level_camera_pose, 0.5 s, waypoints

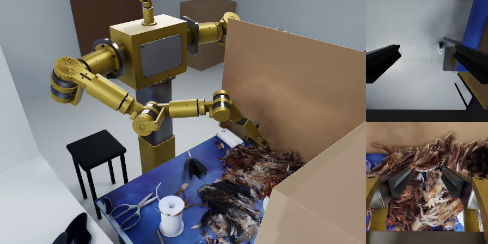R 358 843 1022, 57 80 18, 55 -22 -81, 57. L 481 823 1365, 2 100 2, -74 2 -68, 91. Camera 966, 0 56 83, 100 0 0
R589711505557580518555478419057 L620706591502600502426502432091

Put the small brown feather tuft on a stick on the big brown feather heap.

R585705506558580517555478419060
